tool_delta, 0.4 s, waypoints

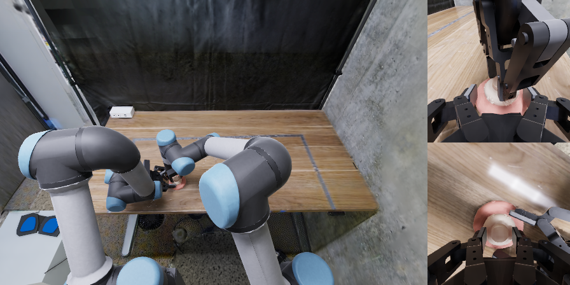R -185 878 571, 0 100 1, -85 1 -53, 37. L -202 894 568, 89 42 19, 20 1 -98, 63. Camera 930, 0 74 68, 100 0 0

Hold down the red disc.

R501500502499501494496 L495502503499500499500
